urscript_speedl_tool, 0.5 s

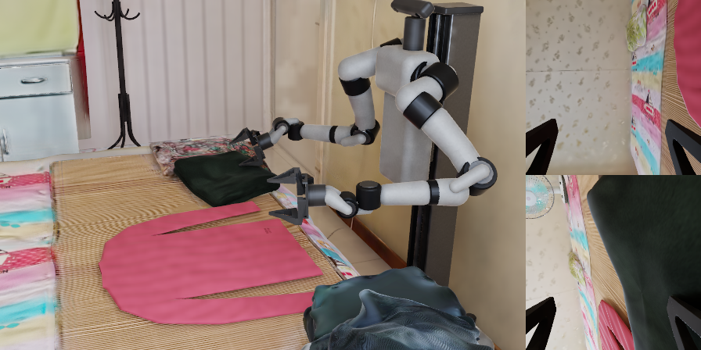R -94 804 2270, -92 37 -15, 36 93 6, 89. L 24 659 1527, -100 5 3, 5 100 -1, 87. Camera 910, 0 36 93, 100 0 0

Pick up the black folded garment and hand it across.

speedl(in_tool([0.002, 0.047, 0.000, 0.00, 0.00, 0.00]), a=5) # right
rq_move(2) # right
speedl(in_tool([0.000, 0.000, 0.000, 0.00, 0.00, 0.00]), a=5) # left
rq_move(6) # left
